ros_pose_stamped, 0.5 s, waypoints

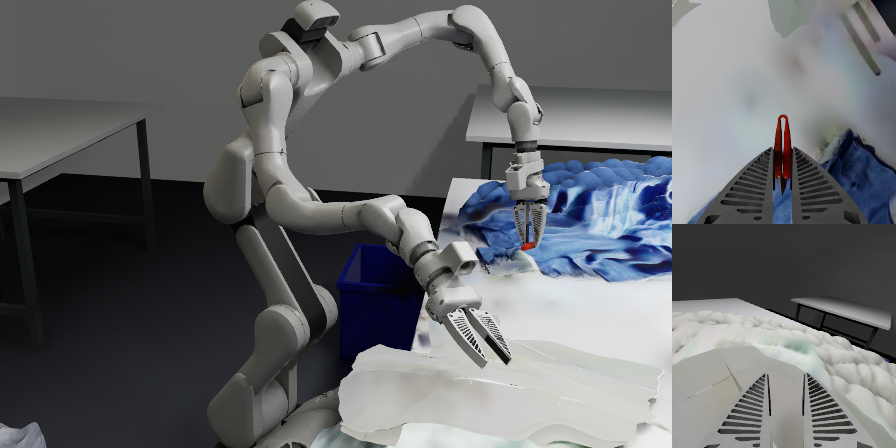R 755 -564 201, 77 -52 -37, -50 -85 16, 44. L 566 208 119, 19 -15 -97, -98 7 -20, 21. Base. Camera 1159 -1714 878, -50 80 -34, 85 53 0
right_pose: {position: {x: 0.7554, y: -0.5640, z: 0.2007}, orientation: {x: 0.808, y: -0.176, z: 0.522, w: 0.211}}
right_gripper: {position: 0.0443}
left_pose: {position: {x: 0.5657, y: 0.2077, z: 0.1185}, orientation: {x: -0.671, y: 0.731, z: -0.121, w: 0.021}}
left_gripper: {position: 0.0214}
base: {forward: 0.0000, left: 0.0000, turn_left: 0.000}

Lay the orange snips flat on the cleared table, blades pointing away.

right_pose: {position: {x: 0.7554, y: -0.5640, z: 0.2007}, orientation: {x: 0.807, y: -0.175, z: 0.523, w: 0.211}}
right_gripper: {position: 0.0466}
left_pose: {position: {x: 0.5789, y: 0.0978, z: 0.1008}, orientation: {x: -0.379, y: 0.918, z: -0.112, w: 0.028}}
left_gripper: {position: 0.0107}
